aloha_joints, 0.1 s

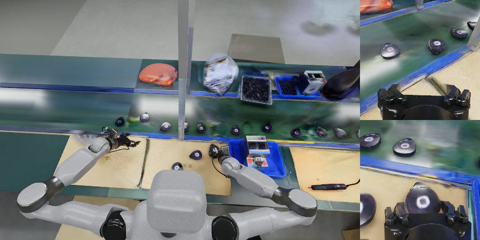R joints -149 -16 93 119 101 -19 32, 516 -244 11, 66 17 -73, 25 -97 0, 69. L joints 108 12 -63 -108 -85 26 12, 534 287 95, 58 -42 -70, -57 -82 1, 87. Camera -82 -49 1243, 56 4 -83, 6 -100 0
[1.891, 0.201, -1.107, -1.878, -1.491, 0.457, 0.202, 0.99, -2.607, -0.273, 1.626, 2.078, 1.770, -0.323, 0.558, 0.79]

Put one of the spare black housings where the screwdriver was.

[1.891, 0.201, -1.107, -1.878, -1.491, 0.457, 0.202, 1.00, -2.606, -0.273, 1.627, 2.077, 1.772, -0.326, 0.557, 0.62]
